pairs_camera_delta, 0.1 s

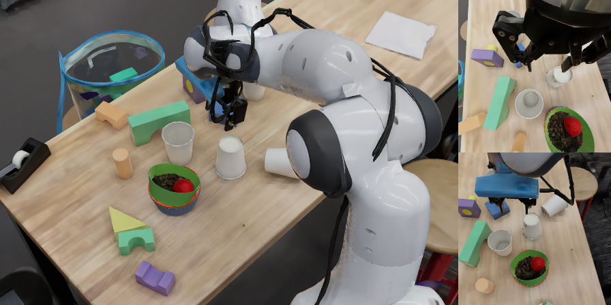R -24 -80 1357, -14 69 71, 57 64 -51, 77. Camera 1130, 0 -63 -78

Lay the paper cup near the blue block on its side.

position x=-11 y=-3 z=+3 rotation rx=+7.5 ry=+9.9 rz=-6.7 grip=-1
